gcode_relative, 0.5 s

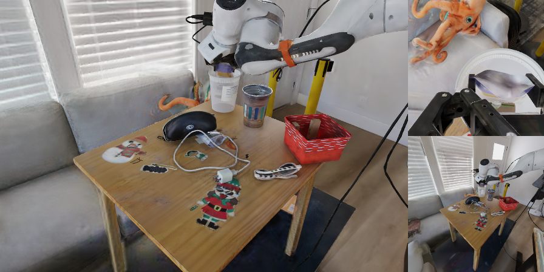R 798 -221 152, 38 -60 -70, -88 -48 -7, 62. Camera 328 586 445, 48 -70 -52, -82 -57 1

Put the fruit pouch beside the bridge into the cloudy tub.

G91 G1 X0.2 Y0.4 Z-7.0 A0.0 B0.0 C0.0 S22.8
